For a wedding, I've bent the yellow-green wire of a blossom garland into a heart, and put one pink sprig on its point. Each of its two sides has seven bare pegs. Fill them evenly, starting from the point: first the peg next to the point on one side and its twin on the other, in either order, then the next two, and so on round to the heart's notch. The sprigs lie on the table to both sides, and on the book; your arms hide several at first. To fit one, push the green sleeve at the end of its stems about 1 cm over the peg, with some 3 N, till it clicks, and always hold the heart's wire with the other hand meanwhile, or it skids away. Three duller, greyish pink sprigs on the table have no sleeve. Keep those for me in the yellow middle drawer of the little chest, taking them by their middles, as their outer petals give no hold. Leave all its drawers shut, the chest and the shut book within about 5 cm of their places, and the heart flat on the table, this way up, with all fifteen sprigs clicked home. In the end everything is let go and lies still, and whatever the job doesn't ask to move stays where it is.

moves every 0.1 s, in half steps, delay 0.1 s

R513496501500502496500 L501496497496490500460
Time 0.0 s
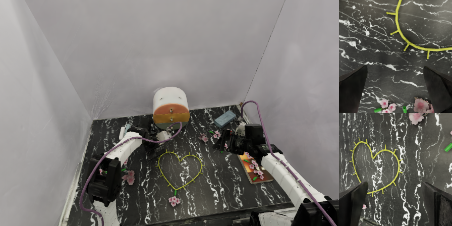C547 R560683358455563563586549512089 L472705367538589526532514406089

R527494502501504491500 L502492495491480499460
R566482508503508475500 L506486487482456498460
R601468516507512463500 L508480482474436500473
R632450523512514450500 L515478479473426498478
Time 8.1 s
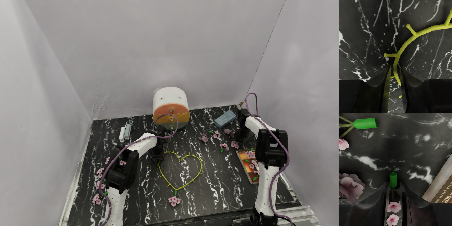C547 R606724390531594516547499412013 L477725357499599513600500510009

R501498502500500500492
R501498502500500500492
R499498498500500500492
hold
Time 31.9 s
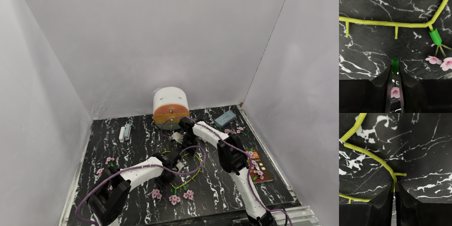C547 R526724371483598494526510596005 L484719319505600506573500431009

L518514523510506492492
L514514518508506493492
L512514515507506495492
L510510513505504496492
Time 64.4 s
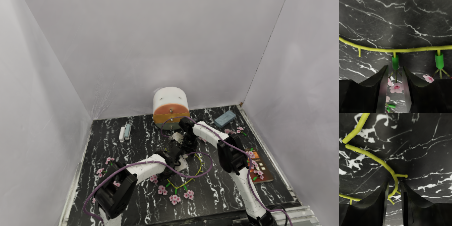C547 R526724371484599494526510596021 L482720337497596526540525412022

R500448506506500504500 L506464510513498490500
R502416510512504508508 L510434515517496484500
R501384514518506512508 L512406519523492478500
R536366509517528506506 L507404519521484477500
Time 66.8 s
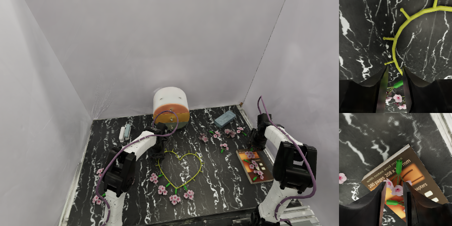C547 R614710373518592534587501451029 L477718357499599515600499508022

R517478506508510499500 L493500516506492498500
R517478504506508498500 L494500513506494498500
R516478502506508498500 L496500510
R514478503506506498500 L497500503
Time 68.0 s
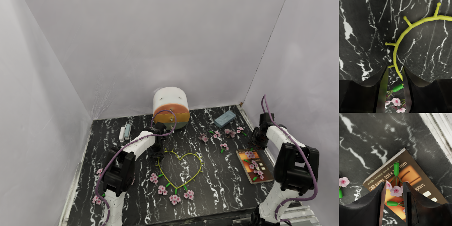C547 R617708374520591537585502447029 L476718359500598517599498512022

L499496498
hold
L500496500
L500496500
L500496500
L500496500
R497516499496502501500 L499504503498500501500
R496528500493504503500 L500512504
R496544500490504502500 L500522504496500501500
R496558500486504503500 L501534504494502502500
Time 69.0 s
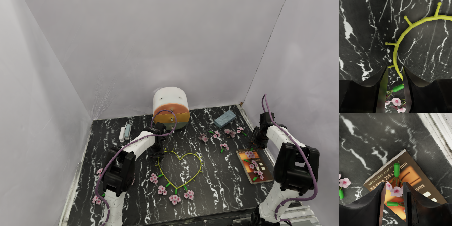C547 R617707374520591537585503447029 L476718359500599517599498512022

R496564495484502504500 L501540504493502503500
R495560498486502503500 L501546504493502503500
R494542502493502503500 L501544504493502503500
R495528504 L503536507
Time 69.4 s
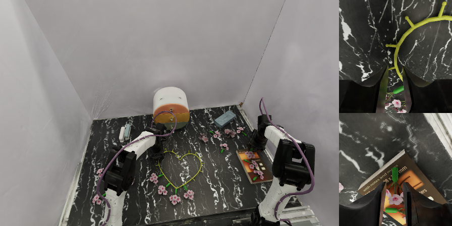C547 R617714373519593531584500446029 L476720358499599515599499512022

R496520506 L503528507
R496518506 L503524507
R496518506 L503524507
R496518506 L503524507
R495518504 L503524507
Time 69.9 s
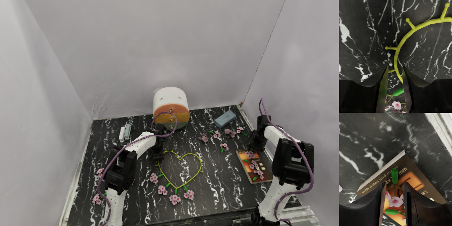C547 R617715373519593530584500446029 L476722358499599515599499512022

R497516503 L503520507
R496512501498500501471 L503510507500500500478
R498506501498500501471 L503498507502500499478
R497502499500500500483 L501498504502500499488
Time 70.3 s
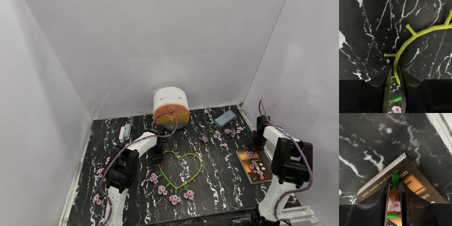C547 R617717374519594530584500445013 L476725359498599513599500512009

R499502498500500500492
R499502498499500498492
R499502498499500498492
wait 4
R497502497
hold
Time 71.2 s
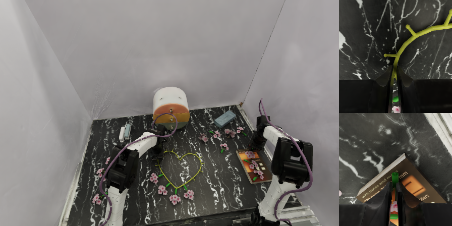C547 R617717374520593530583500445009 L476725359498599513599500512004

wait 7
R498484501504498500492
R499468503508498499492
R496434506516496498492
R492400507524494495492
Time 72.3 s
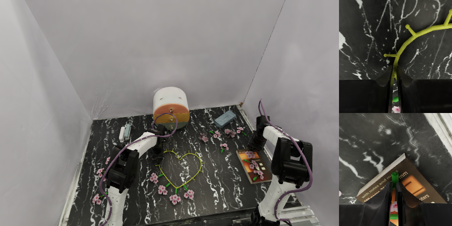C547 R617717374520593530583499445009 L476725359498599513599500512004

R457390485516482491492
R425396459505470491492
R381432422486456491492
R358464397468446491492
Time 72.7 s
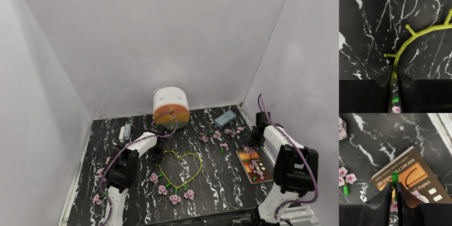C547 R610704374520589540588501452009 L476725359499599513599500512005

R350486383461442490492
R353490380461442488492
R360488379463442489492
R363484382466444490492
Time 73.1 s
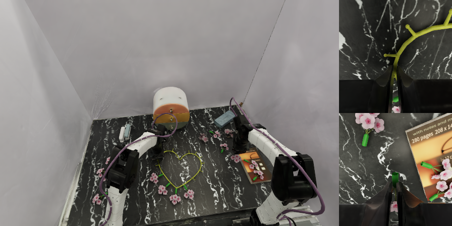C547 R583703360512594531598493482009 L476725359499599514599500512005

R365484383467444494492
R365484383467444494492
R365482388471446497492
R360480396470448501492
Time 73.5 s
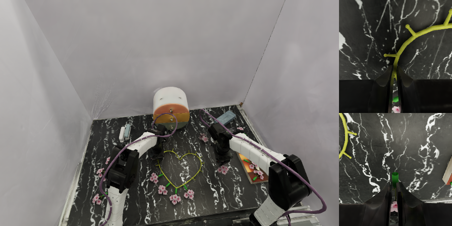C547 R558703344508598520598488518009 L476725359499599514599500512005

R368488411472452505492
R380498419472456505492
R417524438474460504492
R444542458476464505492
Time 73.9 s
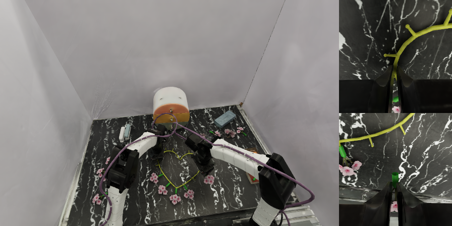C547 R536704331503599511588493546009 L476725359499599514599500512005

R473556481481472506492
R486566497488476507492
R494564500491484506492
R496556501493488505492
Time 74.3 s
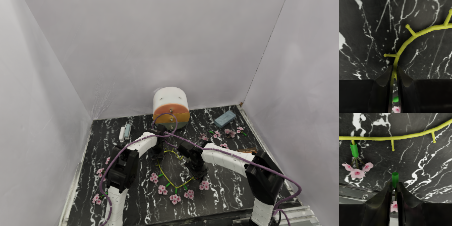C547 R531713327501600503582497557009 L476725359499599514599500512005

R492538507498492505492
R493526509498494507492
R495518509500496506492
R496516506
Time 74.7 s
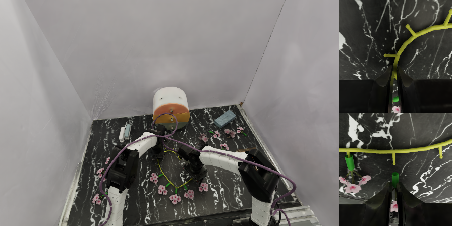C547 R531719328500600504580498560009 L476725359499599514599500512005

R499510503
R501506502
R504504499
R506502498494498500492
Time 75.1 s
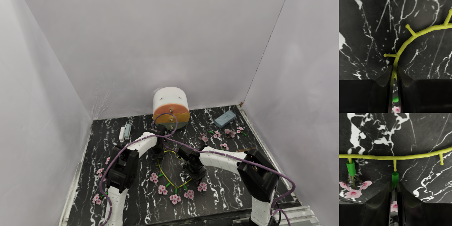C547 R530720329498600505580498560009 L476725359499599514599500512005

R506502498494498500492
R507502495494498500492
R505502496496498500492
R505500496
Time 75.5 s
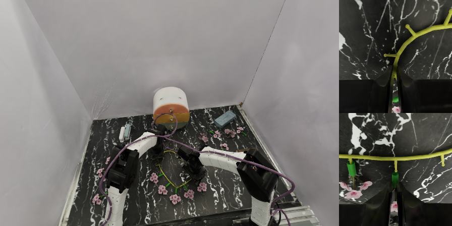C547 R529721329498600505580499560009 L476725359499599514599500512005

R506500498
R506500498
R506500498
R506500498
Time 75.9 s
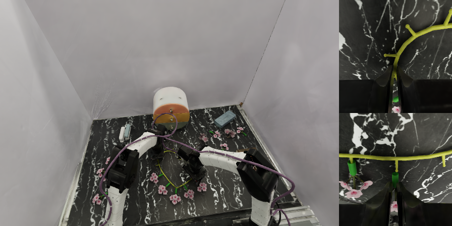C547 R529721328497600504579500561009 L476725359499599514599500512005

R506500498
R506500498
R504500499
hold
hold
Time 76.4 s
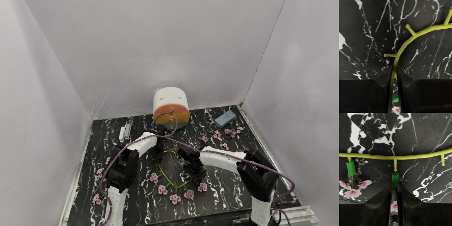C547 R530721328498600503580500561009 L476725359499599514599500512005

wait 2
R497500510504500500492
R492502518509500501492
R489502522510500503492
R486502525512500504492
R483498528514500507492
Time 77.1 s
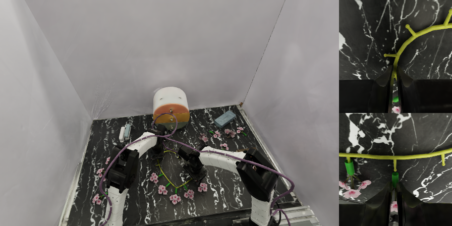C547 R530721328498600503580499561009 L476725359499599514599500512005

R480498532516500509492
R478498532516500509492
R479496534516500509492
R450486559528500521492 L512518470485506495497
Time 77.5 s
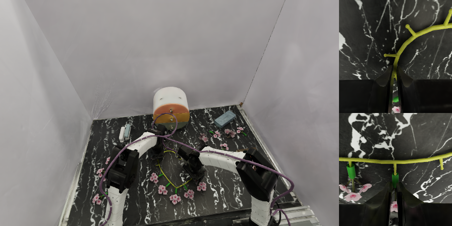C547 R529721330497600505580499561009 L476725359499599514599500512005

R421476587539500534492 L524534441470510490497
R388458618554500550492 L538528418458514482497
R356442647568502563492 L554522397451518474497
R348436655570502567492 L558520391448518471497
R348428653570502567492 L561518388448520471497
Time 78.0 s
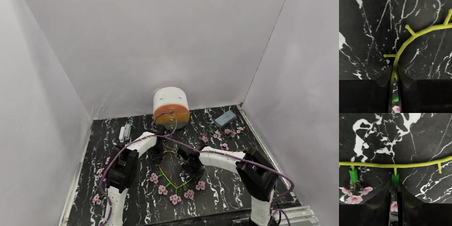C547 R527721332494599509579499561009 L476725359499599513599499512005

R355428644564502565492 L565518388448520471497
R356428641564502565492 L566518390450520471497
R379442617554502554492 L554522410459516478497
R402458595543502543492 L542528427466512484497
R422466574533502534492 L533530442472510490497
R440476556526502526492 L525532454478508494497
R454480542519502520492 L516530466483506496497
R468484528512502515492 L511528478489504500497
R481488516507500508492 L507522486494502500497
R491492506501500504492 L502516495497500503497
R496494500501502502492 L502508499501500502497
R500496496498502501492 L502500506503500503497
R500496496 L502500506
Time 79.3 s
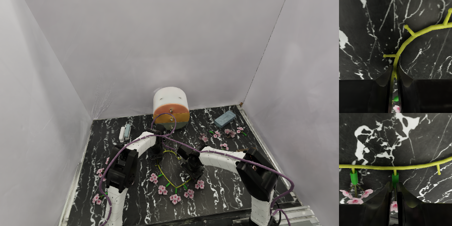C547 R527721333493599510579499561009 L475725359499599512599499512005

R500496496 L503500503
R501496497 L501500504
R501496497 L501500504
R501496497 L503500503
R501496497 L501500504
R501496497 L501500504
R500496500
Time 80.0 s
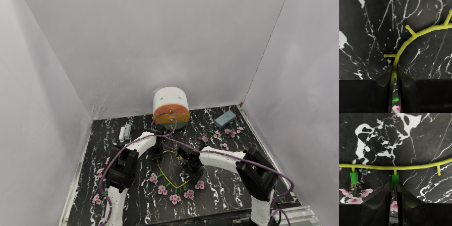C547 R527721332493599509579500561009 L476724359499599512599499512005

R498496501 L497502503
R498496501 L497502503
R499496503 L496502501
R498496501 L496502501
R498496501 L496504501
R499496503 L496504501
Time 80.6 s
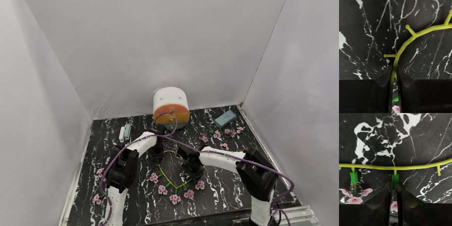C547 R527721332494599509579500561009 L476724359499599513599499512005

R497496503503500501514 L496504501
R497496503503500501514 L496504501
R496494506503500501513 L496504501
R494490507 L497504499
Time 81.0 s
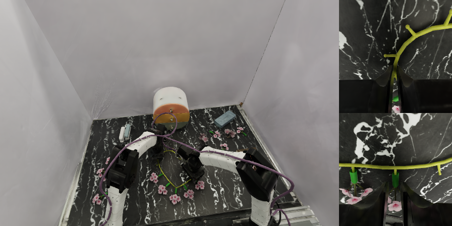C547 R527722332494599509580500561021 L476724359499599513599500512005

R491476510507498508500 L497504499
R487460511511498511500 L497504499
R487428522518498519507 L499504498
R486404529525496525507 L499504498
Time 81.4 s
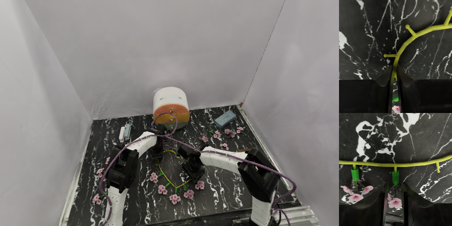C547 R527719332492599511580500560023 L476724359499599513599500512005

R510406552522492523505 L499504498
R533420573518488519500 L499504498
R557450611513482512500
R564468638513476510500
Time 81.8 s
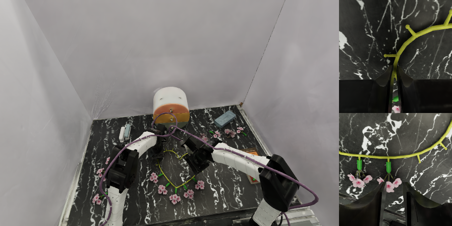C547 R531706339482596521580503559028 L476724359499599514599500512005

R557476660516468513500
R553492666518464512500
R550504665516460513500
R549504666518460512500
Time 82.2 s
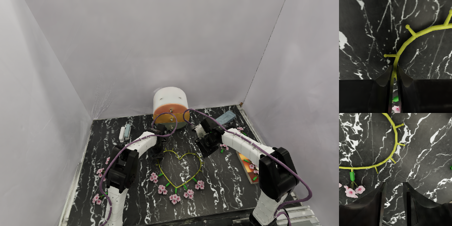C547 R544702361476594525578503562028 L476724359498599514599500512005

R547498673521460515500
R548498670523460515500
R550502663520460513500
R549506657520462512500
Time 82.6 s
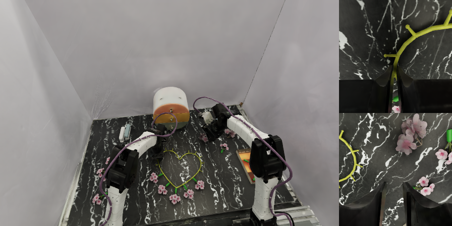C547 R555702387468590530571502570028 L476724359498599514599500512005

R541528635518464512500
R531548610516466513500
R514566568511468511500
R500572548513472510500
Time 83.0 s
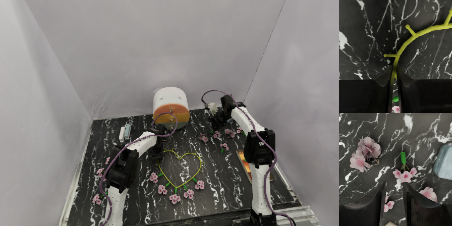C547 R565706408461586533564499577028 L476724360498599514599500512005

R488558530512476508500
R482540531516480509500
R483530528514486507500
R487526527511488506500
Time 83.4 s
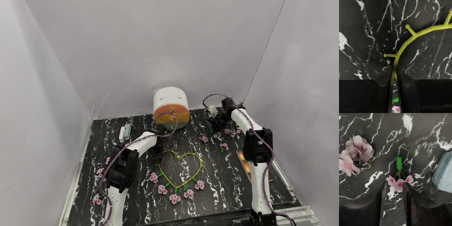C547 R566713409457585531558500581028 L476724360498599514599500512005

R488520524510490504500
R490516523509490505500
R489518522509492505500
R491518521509492505500
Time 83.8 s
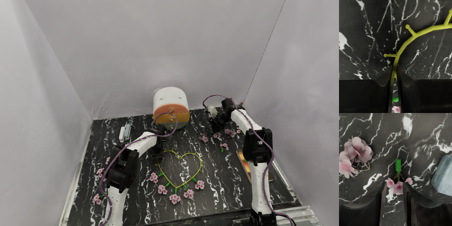C547 R565713410456584531557499582028 L476724360498599514599500512005

R492516518506494504500
R494514513503494503500
R496508506
R500496506
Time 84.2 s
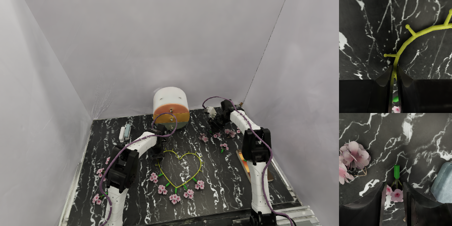C547 R564717412454583531554499584028 L476724359498599514599500512005

R501484508
R501482508
R500484506
R499488503
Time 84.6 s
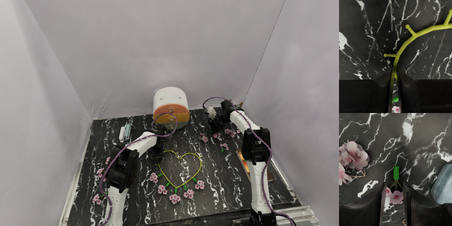C547 R564717412453583531554498584028 L476724359498599514599500512005

R500492500
R499494498
R499494498
R499494498
R499494498
R496504500
R492512501
R492524501497502499500
R492536501
R494542500495502498500
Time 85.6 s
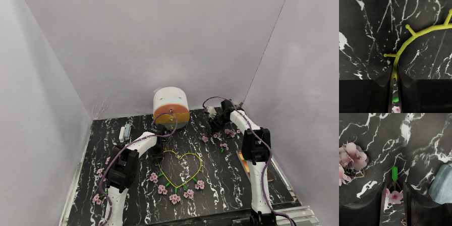C547 R564717413453582532554497584028 L476724359498599514599500512005

R497550499493502498500
R498552494491502499500
R498548494491502499500
R496536495493502498500
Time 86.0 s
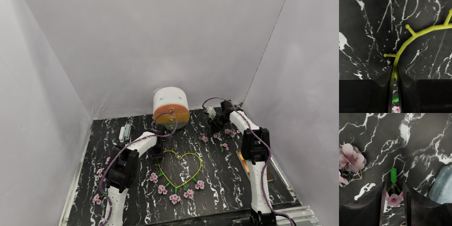C547 R564719413453582532554498584028 L476725359498599514599500512005

R495530498
R495528498
R497528497
R497526497
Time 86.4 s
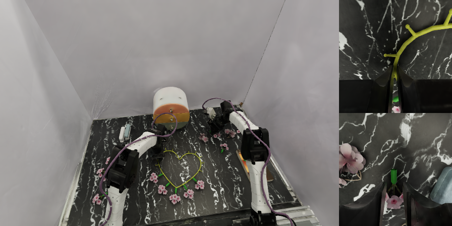C547 R564720413453583531554499584028 L476725359498599514599500512005

R497516499
R497506499499502498472
R498500501502500499472
R498498501502500499483
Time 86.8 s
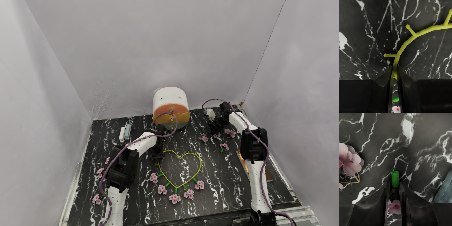C547 R564723413454583530555500584013 L476725359498599514599500512005

R497500497500500500492
R498500494499500498492
R500500494497500499492
R500500496
